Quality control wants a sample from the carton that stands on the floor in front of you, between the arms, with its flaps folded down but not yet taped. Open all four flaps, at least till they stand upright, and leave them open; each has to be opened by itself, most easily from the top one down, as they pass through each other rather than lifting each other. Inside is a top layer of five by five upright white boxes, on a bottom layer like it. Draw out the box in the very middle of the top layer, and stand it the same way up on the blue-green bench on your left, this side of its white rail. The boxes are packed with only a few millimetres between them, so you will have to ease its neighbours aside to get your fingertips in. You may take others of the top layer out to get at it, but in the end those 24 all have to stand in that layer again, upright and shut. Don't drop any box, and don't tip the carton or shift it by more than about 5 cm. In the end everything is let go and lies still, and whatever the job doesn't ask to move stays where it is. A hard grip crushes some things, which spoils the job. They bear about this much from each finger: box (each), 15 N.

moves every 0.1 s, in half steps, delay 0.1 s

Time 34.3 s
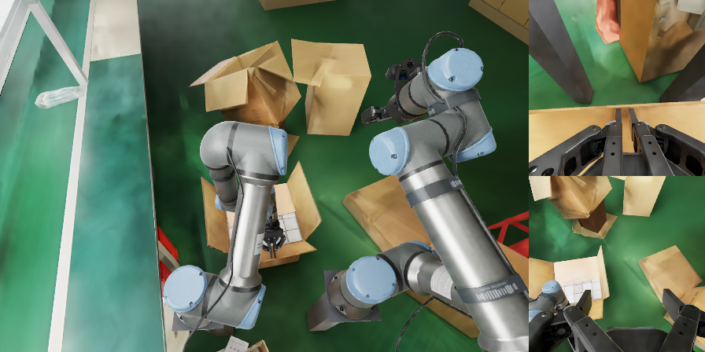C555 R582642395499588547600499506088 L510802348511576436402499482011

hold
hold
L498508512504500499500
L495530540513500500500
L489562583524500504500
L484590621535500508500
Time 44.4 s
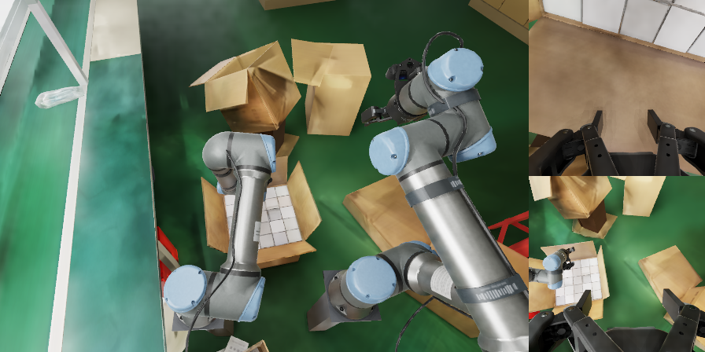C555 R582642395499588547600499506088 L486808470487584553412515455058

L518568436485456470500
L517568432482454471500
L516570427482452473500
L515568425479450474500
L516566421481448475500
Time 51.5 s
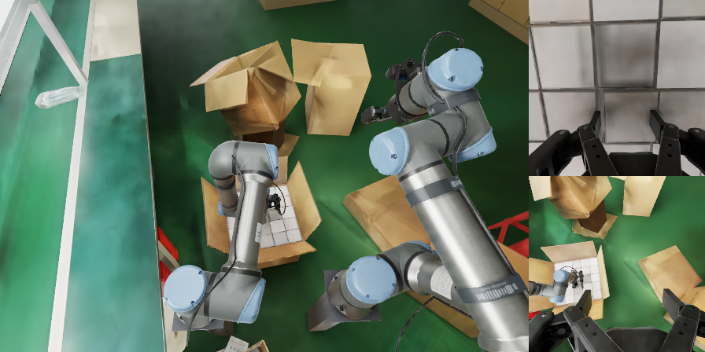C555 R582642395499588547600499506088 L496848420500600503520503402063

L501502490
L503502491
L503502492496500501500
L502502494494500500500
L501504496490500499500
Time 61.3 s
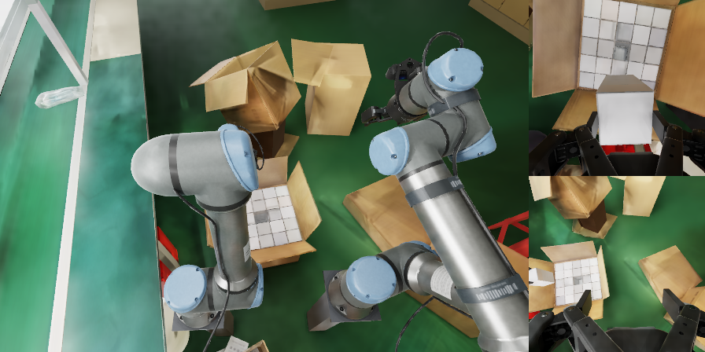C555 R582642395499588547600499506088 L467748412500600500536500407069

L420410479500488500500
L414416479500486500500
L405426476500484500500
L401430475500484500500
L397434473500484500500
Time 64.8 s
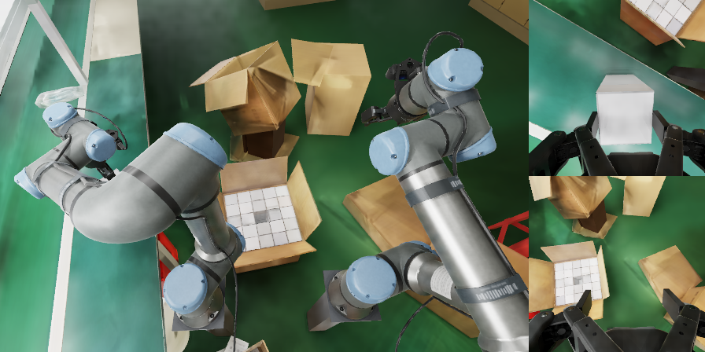C555 R582642395499588547600499506088 L365705385500600500573500432069

L500506500
L500506500
L498506499
L500506500
L500506500
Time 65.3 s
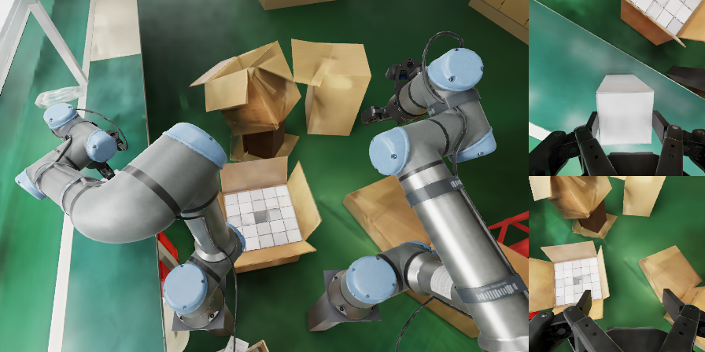C555 R582642395499588547600499506088 L365706385500600500573500432069

L500506500
L500506500
L500506500
L500500500
hold
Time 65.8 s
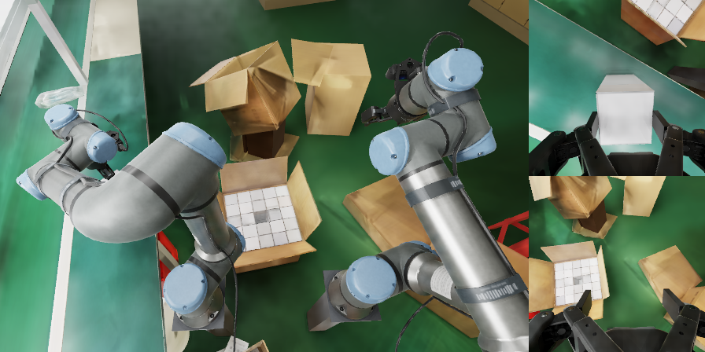C555 R582642395499588547600499506088 L365706385500600500573500432069

L500498500
hold
hold
L500500500500500500511
L500500500500500500511
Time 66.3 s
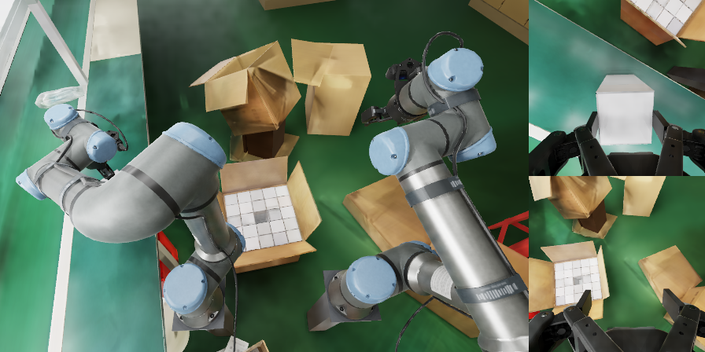C555 R582642395499588547600499506088 L365706385500600500573500432069

L500500500500500500510
hold
hold
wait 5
L500490500500500500509
L500480500500500500509
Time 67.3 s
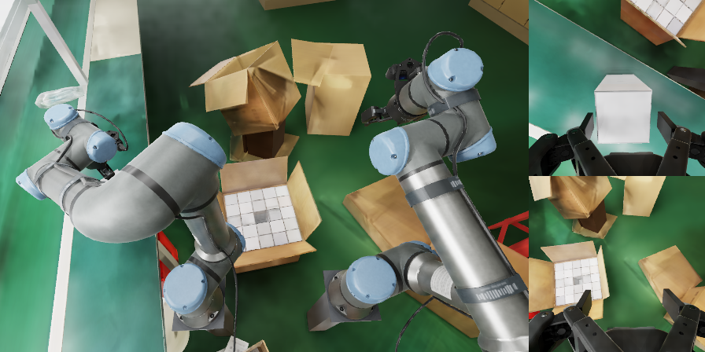C555 R582642395499588547600499506088 L365706385500600500573500432080

L500442500500500500508
L500412500
L500400500
L500412500
L500448500
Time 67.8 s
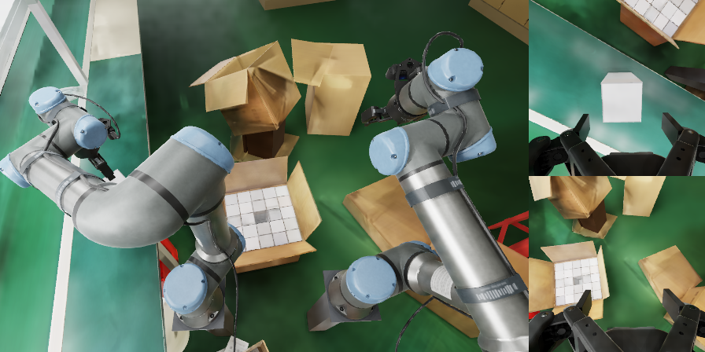C555 R582642395499588547600499506088 L365691385500600500573500432088

L500478500
hold
hold
hold
hold
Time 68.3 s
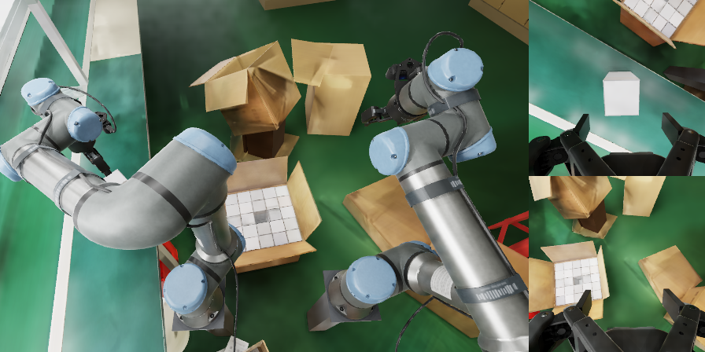C555 R582642395499588547600499506088 L365686385500600500573500432088

hold
hold
hold
hold
hold
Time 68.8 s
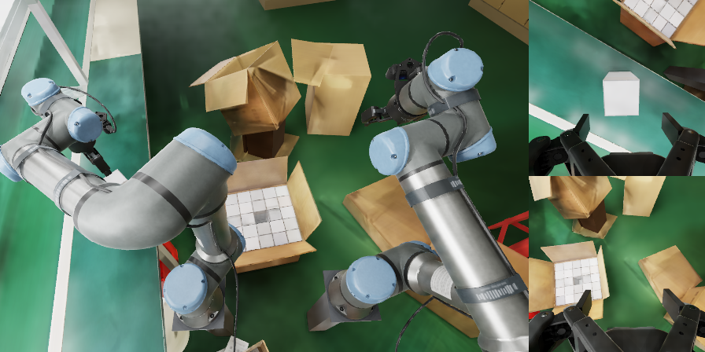C555 R582642395499588547600499506088 L365686385500600500573500432088

hold
hold
hold
hold
hold
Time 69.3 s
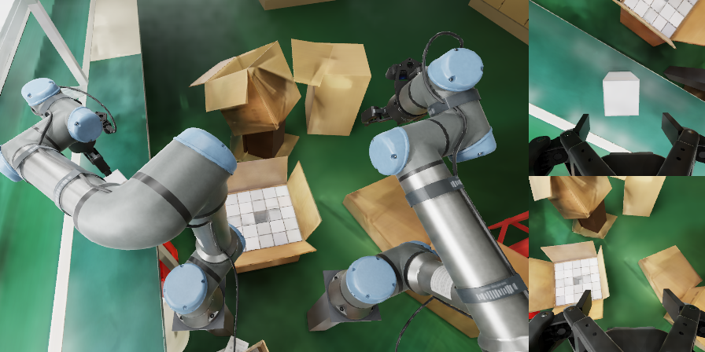C555 R582642395499588547600499506088 L365686385500600500573500432088

done
